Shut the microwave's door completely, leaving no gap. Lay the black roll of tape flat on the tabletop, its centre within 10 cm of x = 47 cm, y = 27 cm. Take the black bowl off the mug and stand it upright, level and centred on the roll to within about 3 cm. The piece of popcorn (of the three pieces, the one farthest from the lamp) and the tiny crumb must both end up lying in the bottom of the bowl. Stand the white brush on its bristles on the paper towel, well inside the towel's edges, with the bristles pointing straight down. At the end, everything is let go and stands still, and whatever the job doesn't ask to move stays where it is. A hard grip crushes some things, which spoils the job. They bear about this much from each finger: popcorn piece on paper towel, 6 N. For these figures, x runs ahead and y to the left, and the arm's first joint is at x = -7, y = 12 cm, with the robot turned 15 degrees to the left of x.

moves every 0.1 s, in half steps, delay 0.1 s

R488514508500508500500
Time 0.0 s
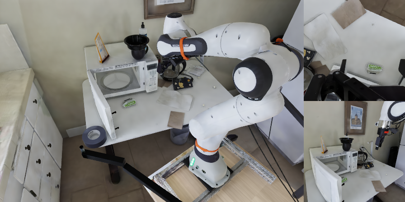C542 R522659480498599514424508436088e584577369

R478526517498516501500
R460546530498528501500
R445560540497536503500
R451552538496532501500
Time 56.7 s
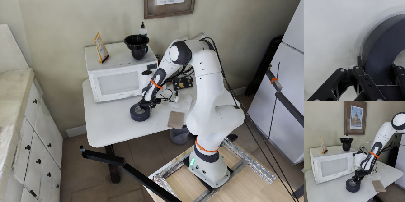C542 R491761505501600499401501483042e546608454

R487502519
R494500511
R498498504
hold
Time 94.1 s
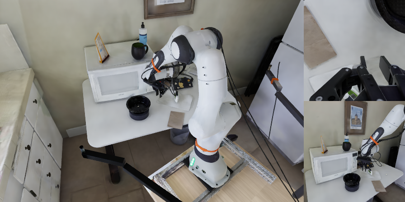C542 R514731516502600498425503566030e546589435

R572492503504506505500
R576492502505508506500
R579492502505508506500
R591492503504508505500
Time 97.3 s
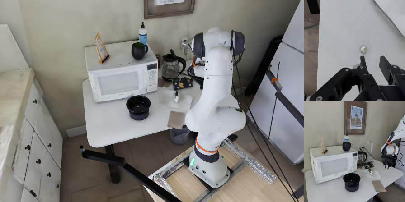C542 R600741526500600498454502589030e571595447

R524546519506506500500
R523540517506506500500
R522534516506504500500
R519530515506504500500
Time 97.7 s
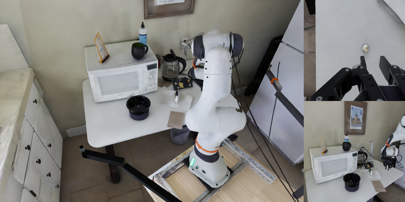C542 R602747527501600498457502590030e572599450

R518528514506504500500
R518526514506504500500
R519526513506504500500
R516522512506504500500
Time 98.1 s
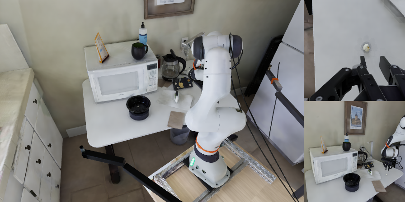C542 R603750527500600498459502591030e572601452

R515518511
R512512511
R509510511
R508508509
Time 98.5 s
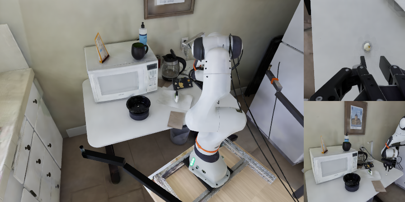C542 R604751527500600498460502592030e573603453

R508508509
R508508506
R505506503
R503502503
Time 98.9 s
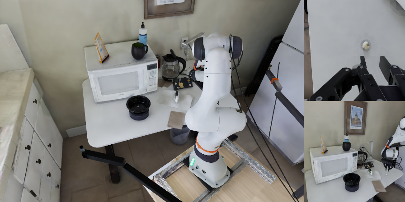C542 R605752528500600500460500592030e574603454

hold
hold
hold
hold
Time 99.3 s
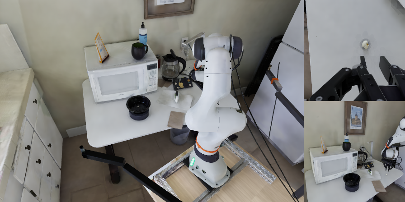C542 R605752529500600500460500592030e574603454

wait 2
R492516488500492500500
R482532479500486500500
R482544476500486500500
R485550476500490500500
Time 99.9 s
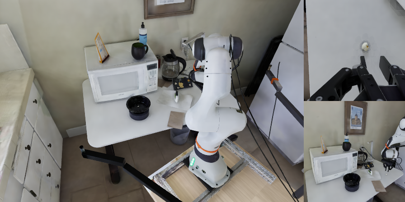C542 R604754528500600501457499590030e574604454

R493544483
R498538489
R502534493
R502530496
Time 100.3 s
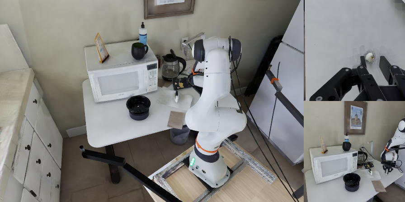C542 R602761526500600500454500589030e574607457

R503522500
R503514503
R503506503
R501502504
